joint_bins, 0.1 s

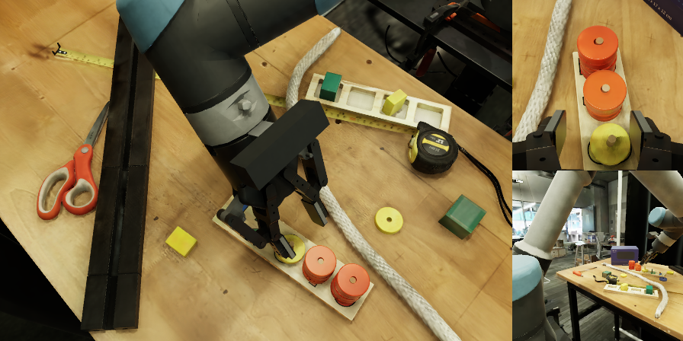R joints -200 -60 92 -104 -56 -119, 638 57 72, -5 61 -79, 100 7 -1, 46. Camera 780 149 538, -30 -35 -89, -75 67 -1

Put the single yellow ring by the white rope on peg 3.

128 128 128 128 128 128 138
